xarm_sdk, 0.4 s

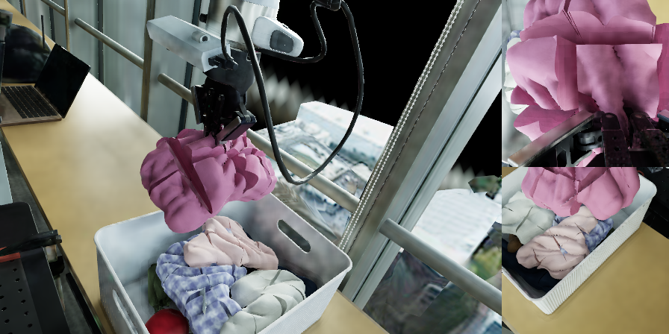R 556 -40 321, -2 2 -100, -6 100 2, 9. Camera 293 -411 554, 61 63 -48, 78 -58 22
arm.set_servo_cartesian([556.3, -39.7, 321.5, 179.0, -1.3, -176.7])
arm.set_gripper_position(85)

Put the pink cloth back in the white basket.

arm.set_servo_cartesian([556.9, -108.3, 285.4, 179.8, 0.1, -175.4])
arm.set_gripper_position(0)
